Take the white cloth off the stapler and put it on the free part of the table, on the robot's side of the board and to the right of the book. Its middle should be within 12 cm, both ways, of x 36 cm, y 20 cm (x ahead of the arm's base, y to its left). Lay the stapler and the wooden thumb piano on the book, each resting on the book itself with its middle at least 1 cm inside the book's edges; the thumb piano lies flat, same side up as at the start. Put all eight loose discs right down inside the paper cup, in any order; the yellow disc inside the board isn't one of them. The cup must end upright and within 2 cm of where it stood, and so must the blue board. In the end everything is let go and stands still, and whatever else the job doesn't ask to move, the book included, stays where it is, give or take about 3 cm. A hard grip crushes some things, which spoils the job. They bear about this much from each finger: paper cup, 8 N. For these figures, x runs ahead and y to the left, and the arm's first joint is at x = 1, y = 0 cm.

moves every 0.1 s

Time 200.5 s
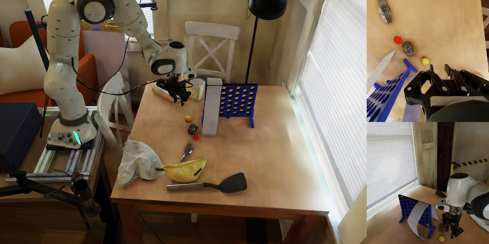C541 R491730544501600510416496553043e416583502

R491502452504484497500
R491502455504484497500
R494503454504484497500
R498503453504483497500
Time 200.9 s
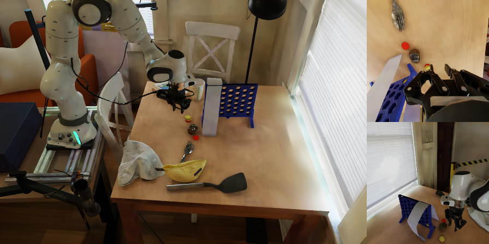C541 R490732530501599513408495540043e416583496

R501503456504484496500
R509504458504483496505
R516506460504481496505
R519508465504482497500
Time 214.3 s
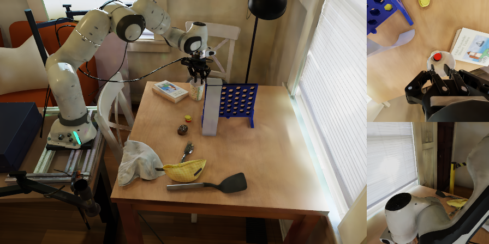C541 R519728596503600501412502548037e435610526

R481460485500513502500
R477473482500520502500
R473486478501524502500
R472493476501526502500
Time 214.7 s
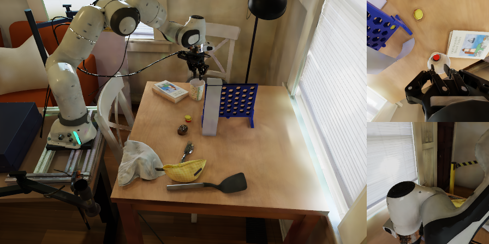C541 R517720592504600499422503563037e431603524

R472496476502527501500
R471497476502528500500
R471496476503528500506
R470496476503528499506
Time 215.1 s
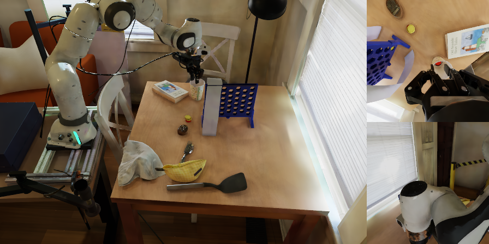C541 R512722586505600499443504582041e427598523

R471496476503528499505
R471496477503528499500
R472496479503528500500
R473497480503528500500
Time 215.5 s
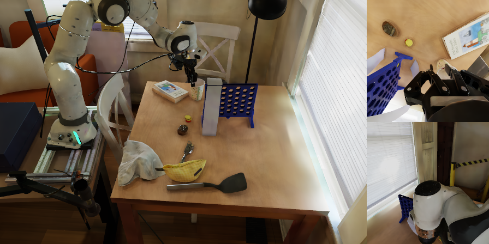C541 R507722580507600498467504594044e423594521

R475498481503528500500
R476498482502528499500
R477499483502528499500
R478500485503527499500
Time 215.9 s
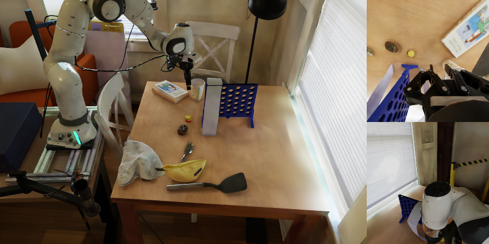C541 R503724575509600497495504600044e419591521

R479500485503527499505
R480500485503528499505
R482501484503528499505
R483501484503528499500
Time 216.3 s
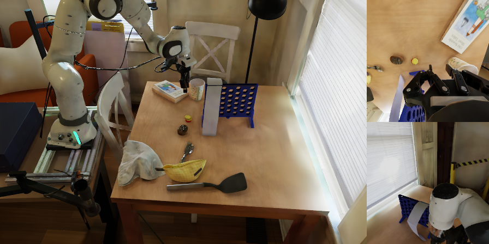C541 R500726571510599495522502597050e417589521

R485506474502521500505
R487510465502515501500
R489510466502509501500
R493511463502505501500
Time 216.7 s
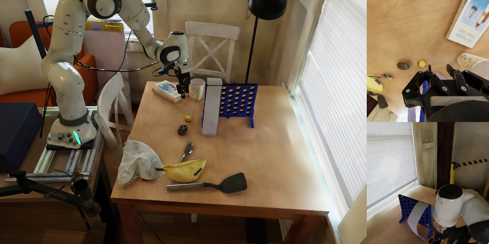C541 R499730562511599494536502593054e416589521

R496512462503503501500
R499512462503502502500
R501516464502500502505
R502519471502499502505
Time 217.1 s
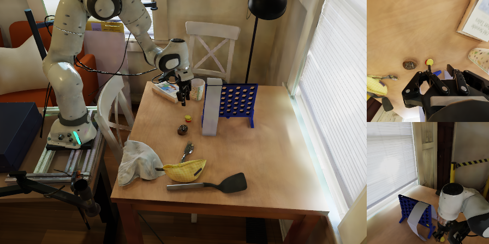C541 R500734551511599494540501592057e418589518

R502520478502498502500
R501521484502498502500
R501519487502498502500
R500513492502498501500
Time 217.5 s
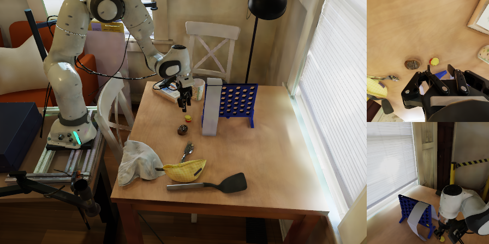C541 R501739546511599494540501592059e421591518

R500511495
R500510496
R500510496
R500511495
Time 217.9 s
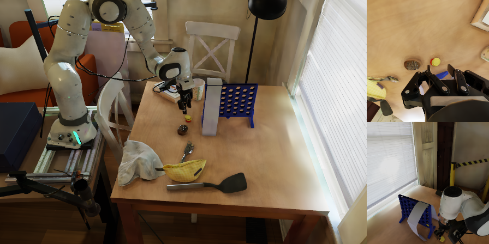C541 R502742544511599494539501592059e423592518

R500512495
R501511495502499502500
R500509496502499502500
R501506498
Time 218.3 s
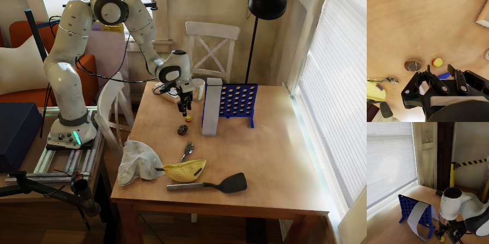C541 R502744543511599494540501592059e424594519

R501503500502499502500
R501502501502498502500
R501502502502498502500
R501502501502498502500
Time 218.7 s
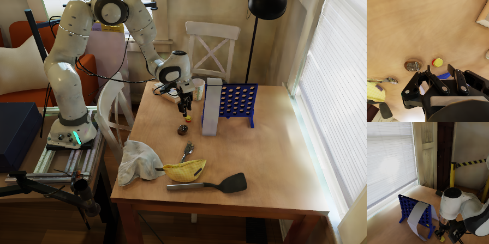C541 R502744543511599495539501592059e425594518

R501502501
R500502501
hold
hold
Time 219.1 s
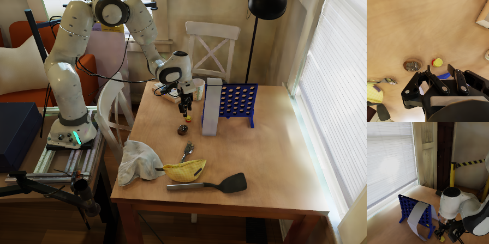C541 R502745543510599496538500592059e425594518

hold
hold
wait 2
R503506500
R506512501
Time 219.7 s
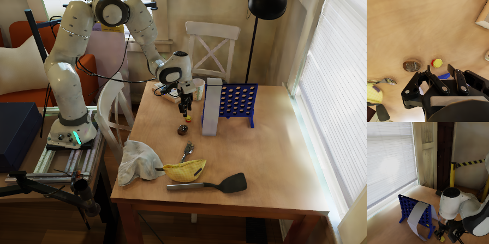C541 R502745543509599496538500593059e426595518

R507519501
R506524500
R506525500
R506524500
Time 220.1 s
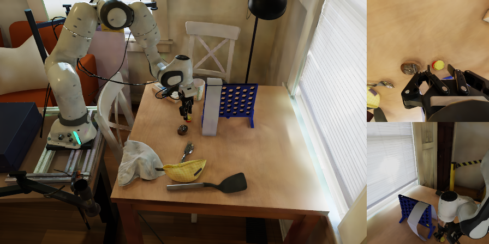C541 R503751543508600495538502592059e429598520

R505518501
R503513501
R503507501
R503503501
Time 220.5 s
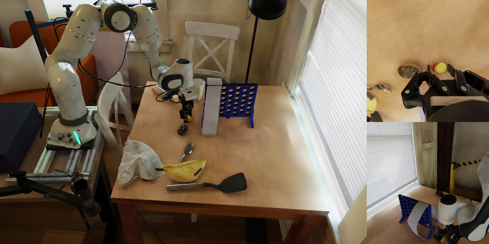C541 R503755542507600495538502592059e431601521

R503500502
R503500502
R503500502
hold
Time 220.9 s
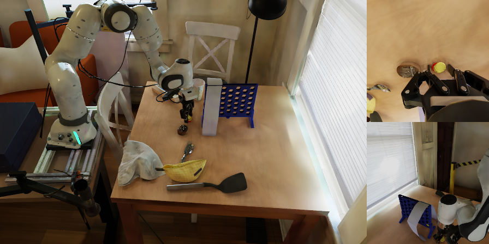C541 R504755543509600495538501592059e431601521

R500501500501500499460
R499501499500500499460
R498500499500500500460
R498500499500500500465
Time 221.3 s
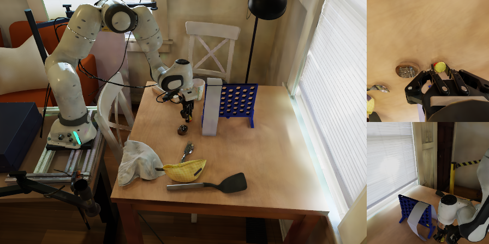C541 R504755543510599496538500592034e432602521

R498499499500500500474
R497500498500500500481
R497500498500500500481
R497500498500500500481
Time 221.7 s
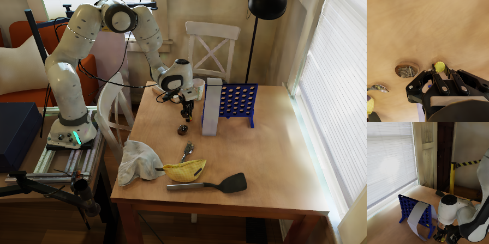C541 R505755543510599496538500593031e432602521

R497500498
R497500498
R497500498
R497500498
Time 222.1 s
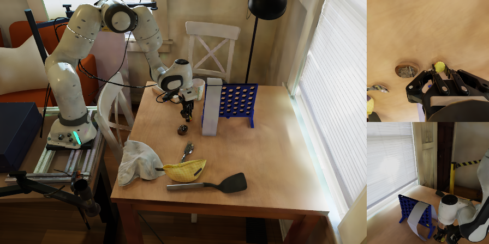C541 R504755543510599497538499593031e432602521

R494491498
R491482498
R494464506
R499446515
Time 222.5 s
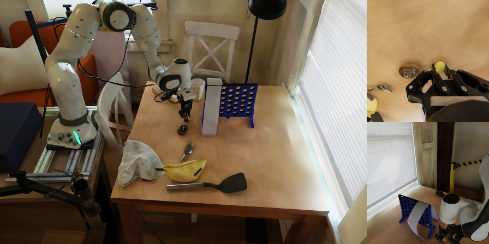C541 R502753543510599497538499592031e429599520

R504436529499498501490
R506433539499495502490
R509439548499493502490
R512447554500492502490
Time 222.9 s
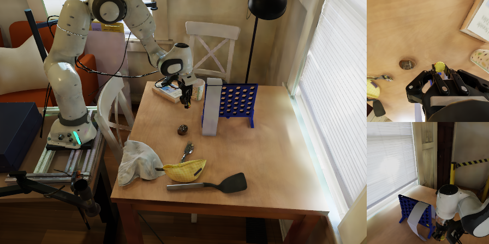C541 R503736553508600497533500594031e422592518

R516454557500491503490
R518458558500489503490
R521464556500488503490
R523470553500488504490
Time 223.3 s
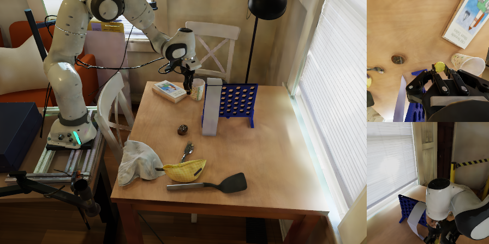C541 R505724568505600499522500597031e420591520

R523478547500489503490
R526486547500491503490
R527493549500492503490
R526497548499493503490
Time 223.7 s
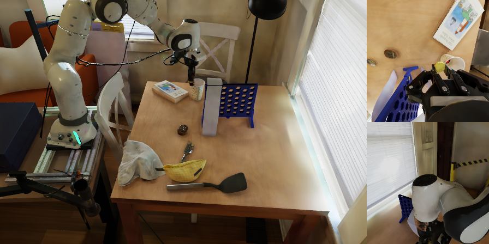C541 R509719580503600500512500599031e422594522

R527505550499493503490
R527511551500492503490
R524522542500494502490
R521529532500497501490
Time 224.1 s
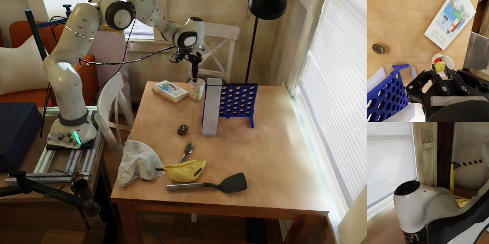C541 R513722591500600501505499600031e427601527

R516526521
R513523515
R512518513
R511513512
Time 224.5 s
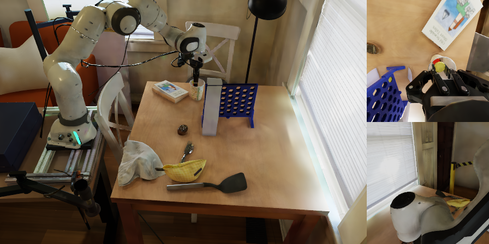C541 R514731592498600500505500600031e431607530

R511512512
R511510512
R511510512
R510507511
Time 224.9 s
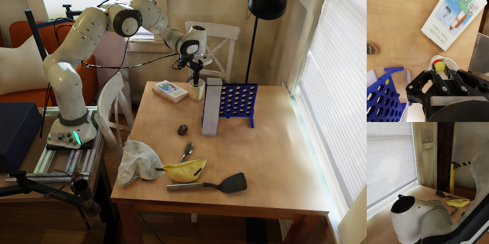C541 R514734592498600500505500600031e432610531

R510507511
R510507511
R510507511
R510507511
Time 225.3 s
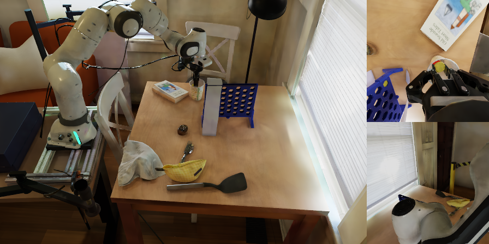C541 R514736592498600500505500600031e433611531

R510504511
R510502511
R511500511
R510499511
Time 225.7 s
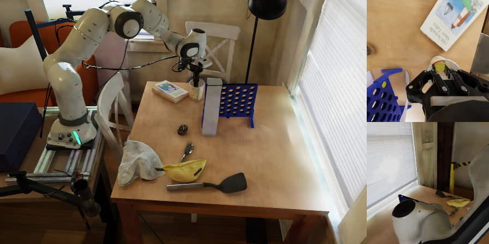C541 R515737593498600500505500600031e433612532

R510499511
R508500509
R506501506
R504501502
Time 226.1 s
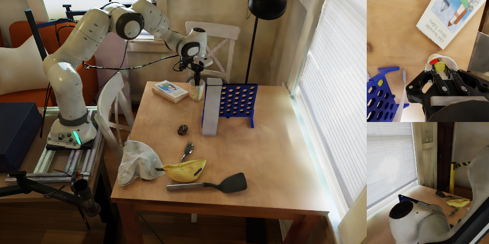C541 R516737595499600501504499600031e433613533

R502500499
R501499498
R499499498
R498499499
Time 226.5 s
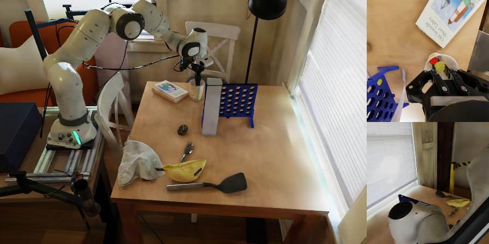C541 R517737595500600501504499600031e434614533

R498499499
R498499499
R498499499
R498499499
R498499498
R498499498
